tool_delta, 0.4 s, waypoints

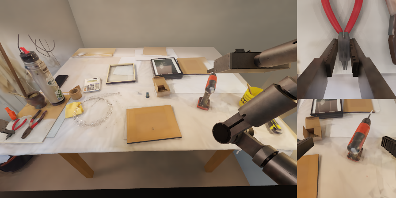R 287 273 441, -1 65 76, 100 0 2, 92. L -684 547 342, 0 95 31, 100 0 1, 15. Base. Head 0 45. Camera 573, -1 69 72, 100 1 0

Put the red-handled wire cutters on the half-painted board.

R500500500 L499500503500500500485 B500500500 E500499
